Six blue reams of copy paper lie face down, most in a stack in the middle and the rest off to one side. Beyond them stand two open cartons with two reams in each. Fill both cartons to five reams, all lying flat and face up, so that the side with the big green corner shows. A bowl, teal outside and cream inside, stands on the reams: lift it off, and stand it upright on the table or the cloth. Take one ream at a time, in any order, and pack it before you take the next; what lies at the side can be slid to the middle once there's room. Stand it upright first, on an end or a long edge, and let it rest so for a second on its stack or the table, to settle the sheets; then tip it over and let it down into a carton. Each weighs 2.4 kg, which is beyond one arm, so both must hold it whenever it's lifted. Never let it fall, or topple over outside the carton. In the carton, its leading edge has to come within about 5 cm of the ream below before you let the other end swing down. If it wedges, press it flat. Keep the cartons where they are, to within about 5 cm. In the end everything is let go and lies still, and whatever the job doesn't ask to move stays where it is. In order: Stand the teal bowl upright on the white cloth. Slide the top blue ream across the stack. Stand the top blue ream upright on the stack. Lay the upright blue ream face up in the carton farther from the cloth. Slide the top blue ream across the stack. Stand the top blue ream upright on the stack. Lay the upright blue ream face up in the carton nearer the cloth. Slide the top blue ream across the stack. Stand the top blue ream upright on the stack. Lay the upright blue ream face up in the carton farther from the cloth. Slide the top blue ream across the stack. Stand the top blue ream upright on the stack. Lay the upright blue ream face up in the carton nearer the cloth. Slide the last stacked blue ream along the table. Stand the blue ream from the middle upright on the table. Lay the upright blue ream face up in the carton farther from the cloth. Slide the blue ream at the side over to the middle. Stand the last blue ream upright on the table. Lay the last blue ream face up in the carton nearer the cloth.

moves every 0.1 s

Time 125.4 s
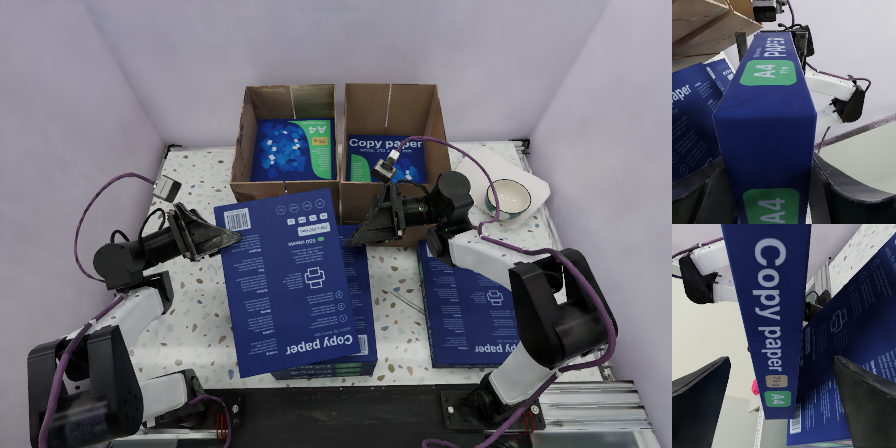C557 R504645338401497486491589544086 L455639338591490540510411455048

L499499504
L499498504
L499498503
L499497503
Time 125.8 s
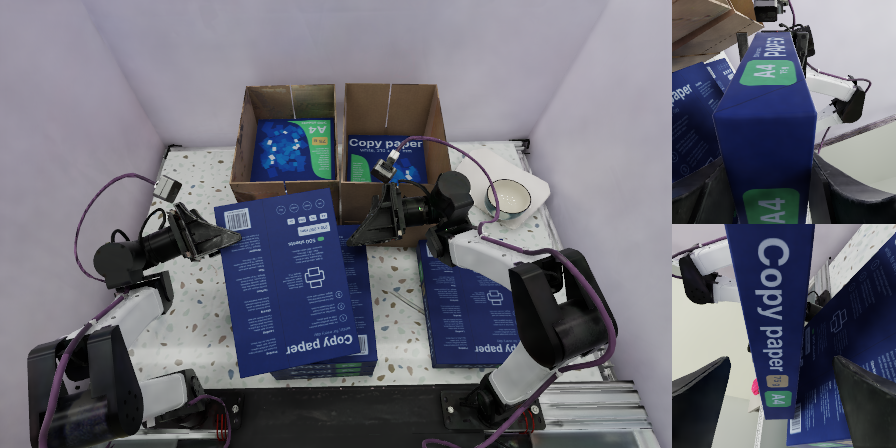C557 R504645338401497486491589544086 L455639339591490540510411456048

L499497503
L499497503
L499498503
L499498503
L500498503
L500498503
R491500499499501500500 L499498503
R481499498 L499498503
R472499496 L499498503
R467499495499501500500 L499498503
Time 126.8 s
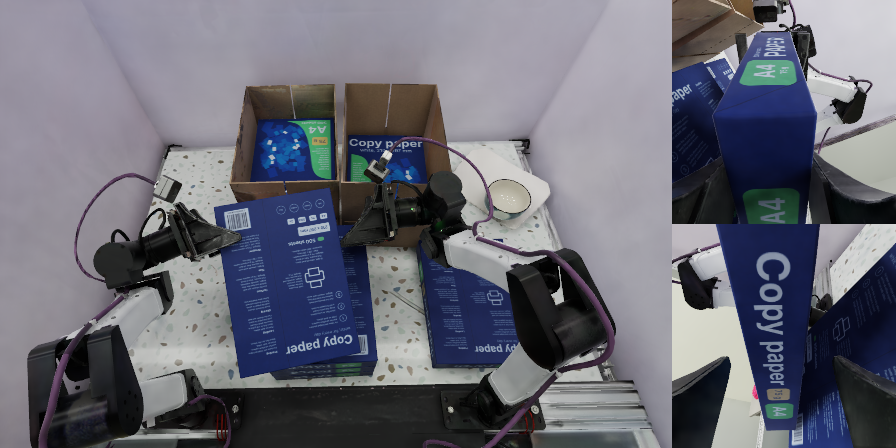C557 R499644337401496487491589544086 L455639339591490540510411456048

R469501497 L499498503
R472502499499503499500 L499498503
R482502501499503499474 L500498503
R490501501500502500474 L499498503
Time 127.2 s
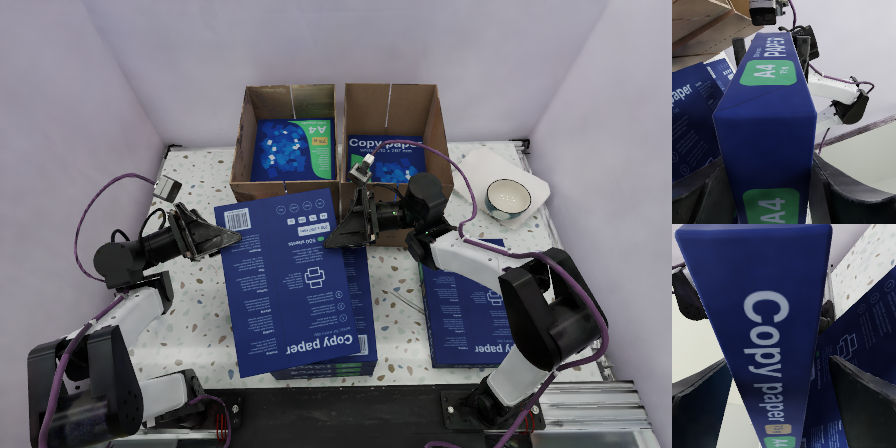C557 R491644336401497488492590542071 L455639339591490540510411456048

R496501501500501500481 L499498503
R498500500 L499497503
R498500499 L500497503
R498500499 L499497502
R498500499 L499497502
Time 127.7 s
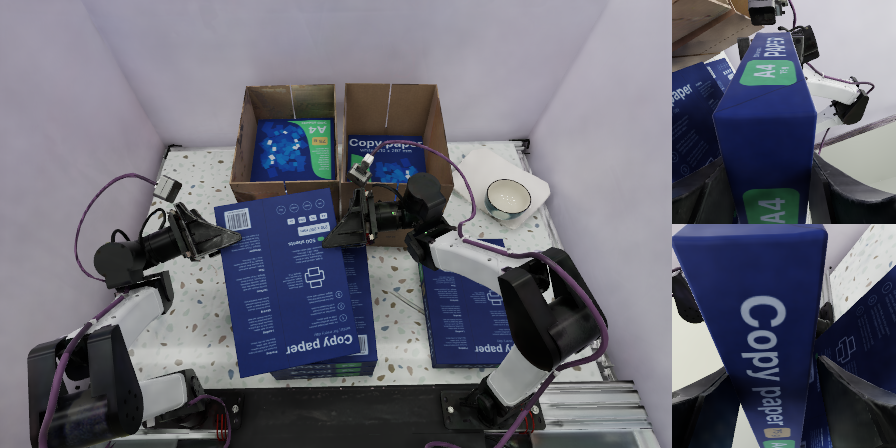C557 R491644337401497489493590542061 L455639339591490540510411456048

R498500499501500500460 L499497503
R499500499501500500460 L500497502
R499503499499500499460 L500497502
R499505500499501499460 L500496501
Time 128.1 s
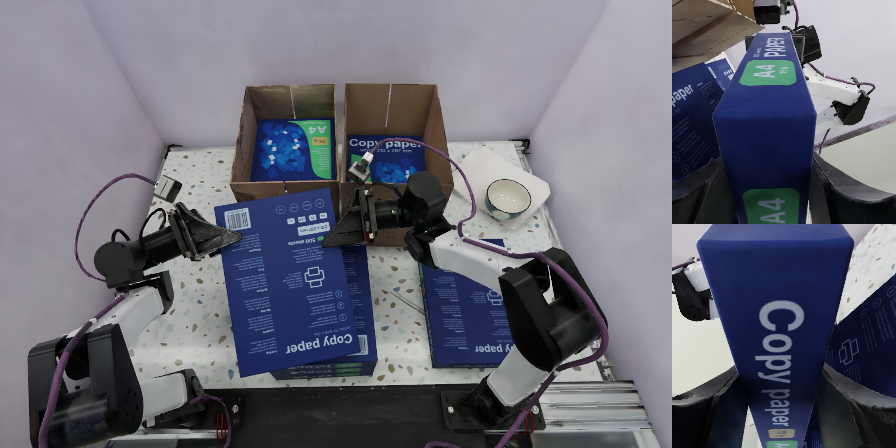C557 R491643336401497488492590544048 L455640339591490541510411456048

R499505500499501499460 L499496502
R499505500499501499460 L499496502
R499505500 L500496502
R499505500 L500496501
R500493500504500500490 L501492501501500499490
R501482501508499500490 L501488502501502498490
R504472499514496499490 L505480500504503499490
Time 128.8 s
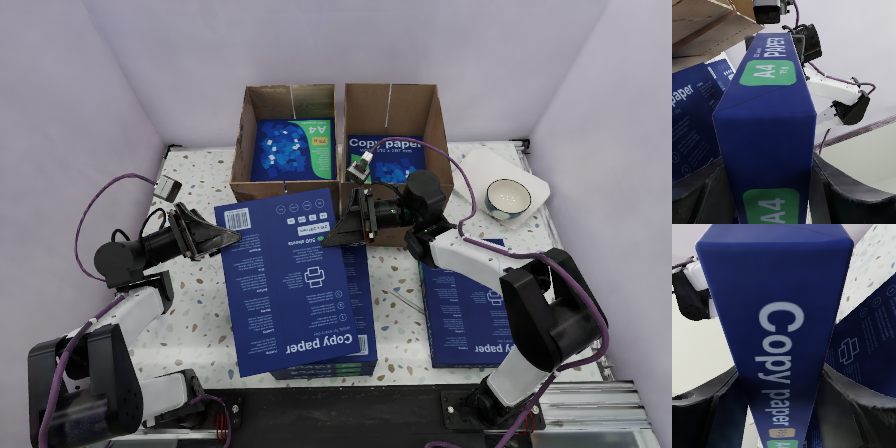C557 R491643337401498487492589544048 L455639339591490540510411455048

R508462498519495499490 L508471499507503500490
R513456495524496501490 L513466496510506502490
R519453491525498503490 L519465493509509503490
R523454489525500504490 L523469490506511504490
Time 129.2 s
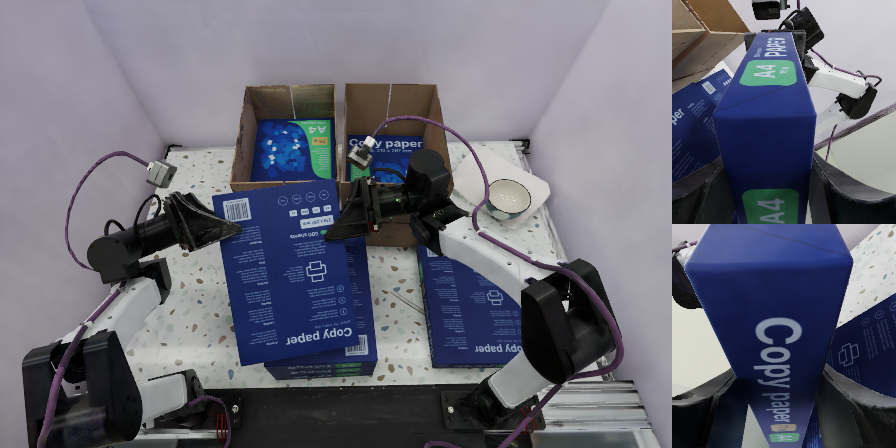C557 R493635336401501484491580559049 L457630339593487535512421439048

R526455490524501505490 L525474489504512505490
R527456490525501505490 L527479488503512505490
R528456490526502505490 L528483487503511505490
R528458491527503505490 L528487485504512506490
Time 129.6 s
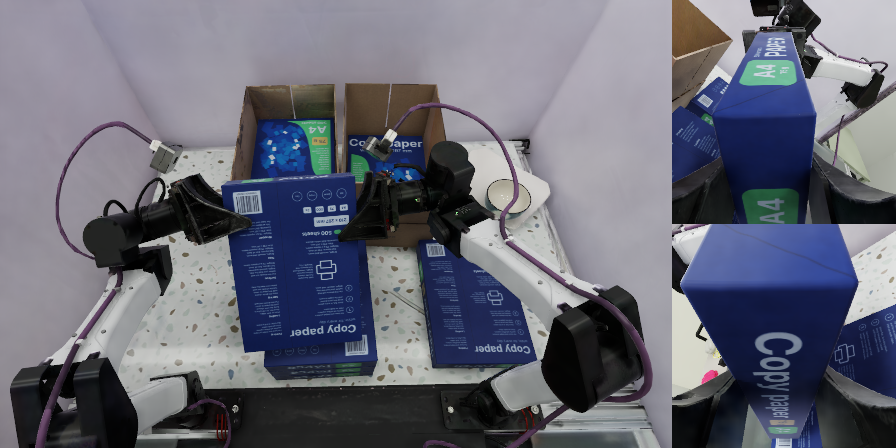C557 R499628333401500485489565575048 L464620337595486526511436424048

R528458491528503505490 L528489482505512507490
R525459491528503505490 L525490480506514510490
R523459491528502505490 L522492478506516512490
R520456492529502505490 L518492476507517513490
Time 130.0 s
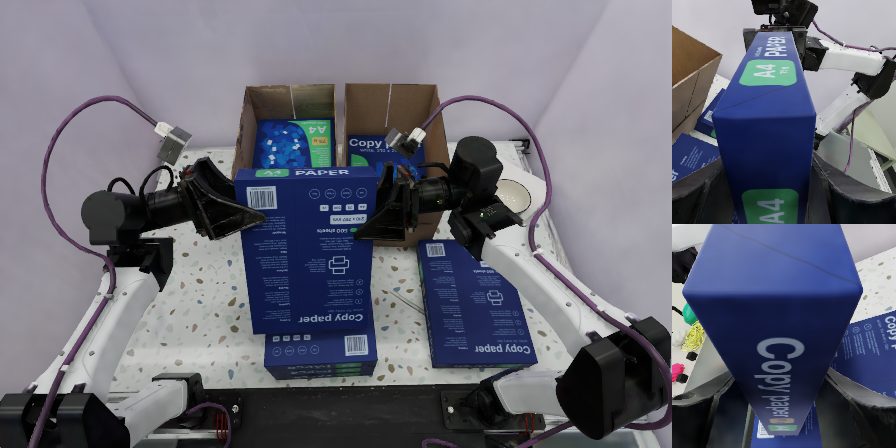C557 R505623332401500489490547588048 L471612336597488519511453412048

R517453492529502505490 L515492474508517513490
R514450491530502505490 L510492471508518512490
R512446489530502505490 L507490469508518512490
R511444488529502506490 L504490467507518510490
